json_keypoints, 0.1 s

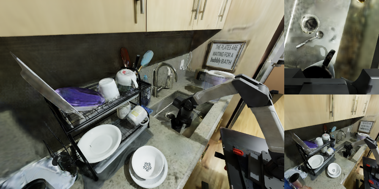R 428 -48 138, 14 -35 -93, -98 -17 -8, 49. Camera 276 534 730, 57 -64 -51, -75 -66 -2
{"arm": {"points": [411.2, -6.3, 249.1, 461.7, -42.1, 140.7, 394.0, -53.9, 135.0]}}

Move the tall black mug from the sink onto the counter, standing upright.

{"arm": {"points": [409.1, -6.0, 247.5, 459.5, -42.8, 139.1, 390.6, -55.0, 134.0]}}
